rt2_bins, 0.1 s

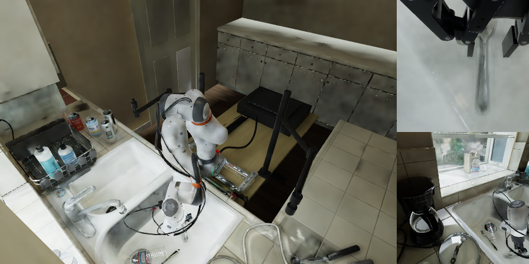R 346 135 -190, -27 -14 -95, 82 -54 -16, 40. Camera 741 616 1001, -56 -51 -66, -67 74 0

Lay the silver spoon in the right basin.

0 128 128 126 128 128 127 139
